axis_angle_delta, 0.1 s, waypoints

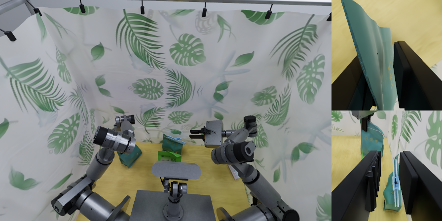R 379 -100 362, 18 88 -43, 98 -15 12, 19. L 334 336 185, -8 13 -99, 64 77 5, 14. Camera -109 22 1135, 65 4 -76, 7 -100 1

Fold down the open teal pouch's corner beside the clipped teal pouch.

right position: -1.0 2.5 -0.9; rotation: 0.87 0.21 0.45 2.7; gripper: 1.9
left position: 0.0 -0.3 0.4; rotation: -0.23 0.26 -0.94 1.3; gripper: 0.0
